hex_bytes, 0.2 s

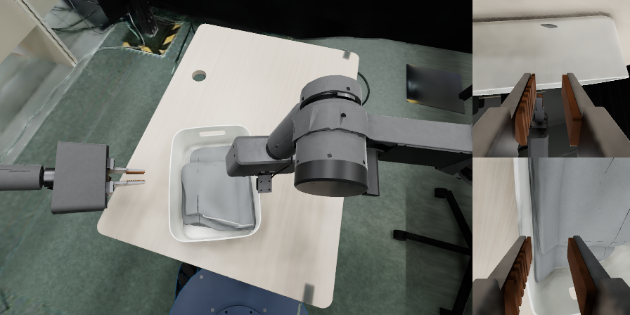R 29 470 164, -21 97 8, -97 -20 -13, 23. L -228 490 160, 84 52 17, -14 -10 99, 17. Base. Head 0 67. Camera 595, -1 92 39, 100 1 0

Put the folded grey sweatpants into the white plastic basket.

7BF72F6716A580380FAF1800800800800800800BE7800801804800800
